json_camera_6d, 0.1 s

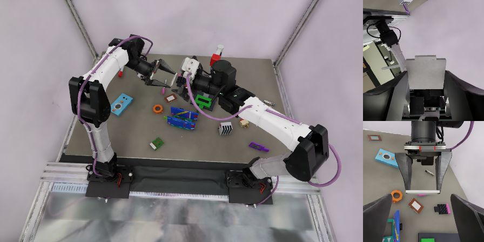R -11 -159 726, -87 -34 35, 39 -92 6, 87. L -49 -173 792, 82 37 43, 39 -92 5, 56. Camera 869, 2 -49 -87
{"right": {"position": [-0.011, -0.159, 0.726], "rotation": [-0.302, -0.190, -0.934, 0.386, -0.921, 0.062], "gripper": 0.087}, "left": {"position": [-0.049, -0.173, 0.792], "rotation": [-0.413, -0.130, 0.901, 0.389, -0.920, 0.046], "gripper": 0.056}}

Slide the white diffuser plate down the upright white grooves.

{"right": {"position": [-0.021, -0.163, 0.736], "rotation": [-0.289, -0.182, -0.940, 0.385, -0.921, 0.060], "gripper": 0.088}, "left": {"position": [-0.049, -0.173, 0.792], "rotation": [-0.413, -0.130, 0.901, 0.389, -0.920, 0.046], "gripper": 0.042}}
